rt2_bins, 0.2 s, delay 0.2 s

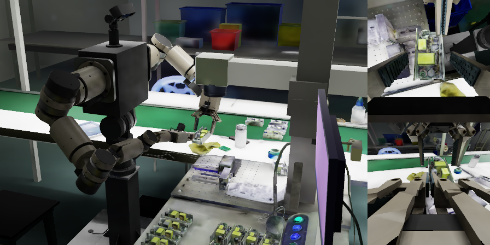R 348 9 149, 20 93 -30, 98 -21 1, 3. L 383 60 151, -9 -42 -90, -98 21 -1, 74. Camera 898 -1615 833, -32 88 -34, 94 34 0

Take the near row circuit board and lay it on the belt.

0 128 128 128 128 128 128 255 128 128 128 128 128 128 6
